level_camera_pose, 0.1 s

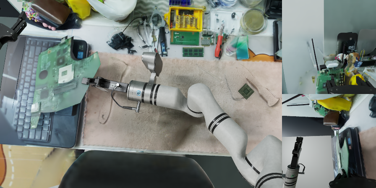R -145 786 152, -94 25 22, 24 97 -6, 4. L -315 646 296, 28 26 92, 96 -1 -29, 63. Camera 856, 2 99 15, 100 -2 0
R464696288406525522524597494004 L421662324528526592596499471063

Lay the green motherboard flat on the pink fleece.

R470690283406526524525597494000
